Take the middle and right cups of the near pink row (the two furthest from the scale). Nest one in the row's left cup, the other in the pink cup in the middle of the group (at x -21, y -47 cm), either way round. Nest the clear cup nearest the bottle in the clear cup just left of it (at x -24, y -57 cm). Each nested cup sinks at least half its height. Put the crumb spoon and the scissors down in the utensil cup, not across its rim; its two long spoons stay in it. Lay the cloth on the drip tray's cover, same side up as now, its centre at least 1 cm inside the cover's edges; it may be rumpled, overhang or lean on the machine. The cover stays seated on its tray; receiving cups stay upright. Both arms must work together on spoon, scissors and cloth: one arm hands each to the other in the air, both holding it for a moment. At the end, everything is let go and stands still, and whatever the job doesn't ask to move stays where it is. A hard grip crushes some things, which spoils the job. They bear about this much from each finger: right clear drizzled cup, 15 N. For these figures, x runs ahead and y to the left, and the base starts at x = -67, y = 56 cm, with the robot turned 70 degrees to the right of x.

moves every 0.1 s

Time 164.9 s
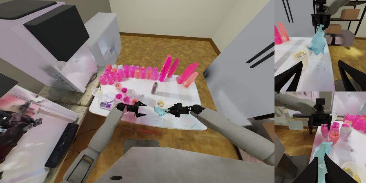C559 R554663304404528508508500600010e652605211 L517671308599513491491499400081e425646213 E500558

R500497501506494504500 L501497505495501498500
R499495501509492506500 L501495508493503497500
R498494503510491507500 L501493512491503496500
R498495503510490507500 L502492514489504496500
R498494504511490508500 L503492512489504496500
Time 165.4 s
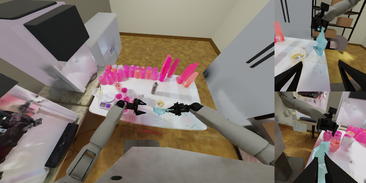C559 R554660304402517496494485599010e649609214 L516668311598507484485486402081e426647219 E500558

R498493504511491508500 L502493512490503496500
R497494503509492507500 L502493510492502497500
R498495503508492506500 L502496508493502497500
R498497502506494505500 L502497505496502498500
R499498502504497503500e491512501 L502499504497501499500e496499509
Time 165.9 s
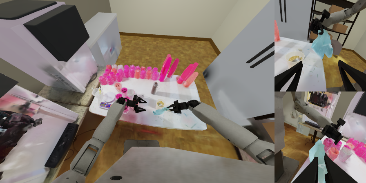C559 R553657305401508485483471594010e645614219 L517665314598500480480476405081e428647224 E500558

Re494509497 L502499502e495499506
R499502499 L500501502
R499506496 L497502503
R500505497 L498503502
R500504498 L499502502
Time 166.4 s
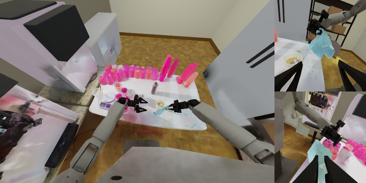C559 R553656306401507485484470594010e644615218 L518664314598499478479475406081e428646226 E500558

R500504498 L499502502
R500503498 L499502501
R500503499
R500502499
hold
